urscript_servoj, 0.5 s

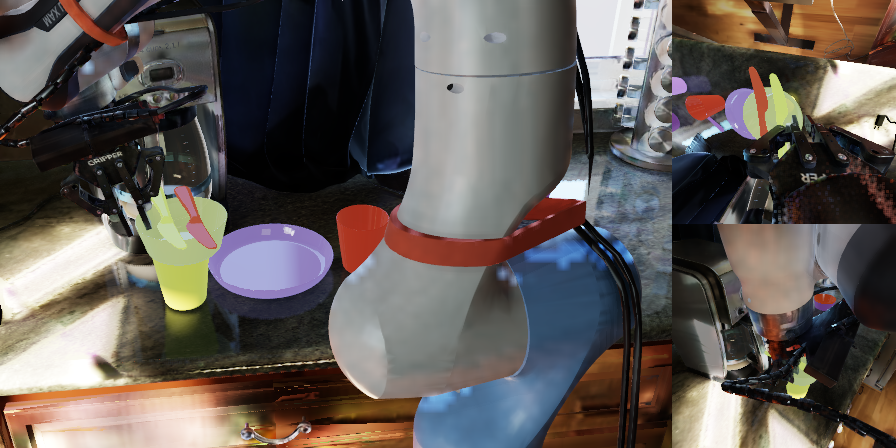R joints 15 9 30 -118 -18 116 44, 411 339 137, 4 -25 -97, -17 95 -25, 20. Camera -485 170 639, 86 -9 -50, -10 -100 0
servoj([0.2649, 0.1513, 0.5281, -2.0605, -0.3182, 2.0250, 0.7709])
rq_move(196)

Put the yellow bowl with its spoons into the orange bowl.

servoj([0.2768, 0.1635, 0.5215, -2.0511, -0.3398, 2.0172, 0.7970])
rq_move(195)
